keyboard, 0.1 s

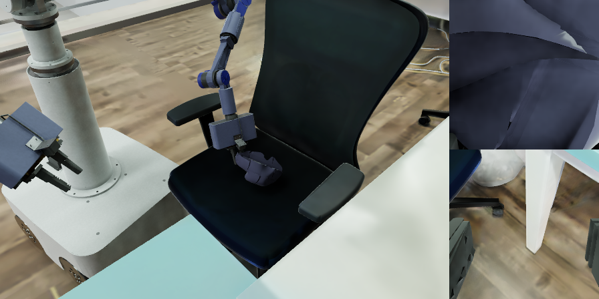R -299 479 488, 70 70 -11, -15 -1 -99, 41. L 52 803 906, 19 91 -37, -90 1 -44, 18. Camera 1353, 0 64 77, 100 0 0

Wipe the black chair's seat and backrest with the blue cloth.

L> d1 f1 s1 x18
